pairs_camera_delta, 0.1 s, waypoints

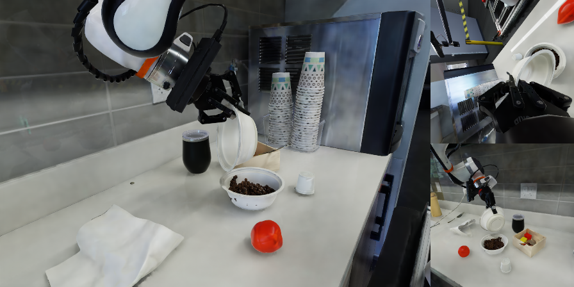R 62 -66 586, 80 44 40, -52 84 13, 6. Camera 339, -4 -95 -32

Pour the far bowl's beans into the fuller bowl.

position x=-25 y=+21 z=+2 rotation rx=-6.5 ry=-5.7 rz=+17.6 grip=+1
